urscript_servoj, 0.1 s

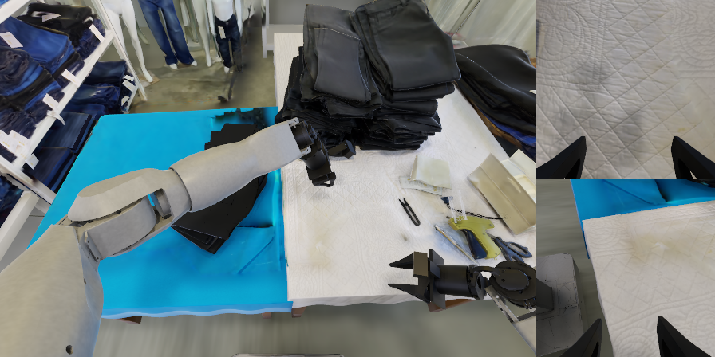R joints 34 -42 -6 127 3 -18 59, 322 -216 150, 25 68 -69, 96 -25 10, 41. L joints 59 20 -81 -71 25 39 43, 630 -107 107, 4 -48 -88, -99 -11 1, 65. Torso joints -227. Base. Head 0 55. Camera 160 60 775, 57 2 -82, 0 -100 -2
servoj([0.5950, -0.7338, -0.1061, 2.2125, 0.0477, -0.3114, 1.0275]) # right
rq_move(138) # right
servoj([1.0267, 0.3553, -1.4197, -1.2363, 0.4429, 0.6755, 0.7497]) # left
rq_move(71) # left
set_torso([-0.227])
set_base([0.000, 0.000, 0.0000])
set_head([0.0000, 0.9535])

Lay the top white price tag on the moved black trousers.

servoj([0.6628, -0.7482, -0.2057, 2.1958, -0.0194, -0.2323, 1.0861]) # right
rq_move(136) # right
servoj([1.0578, 0.2675, -1.4734, -1.1413, 0.4042, 0.6388, 0.8024]) # left
rq_move(67) # left
set_base([0.000, 0.000, -0.0010])
set_head([0.0000, 0.9554])
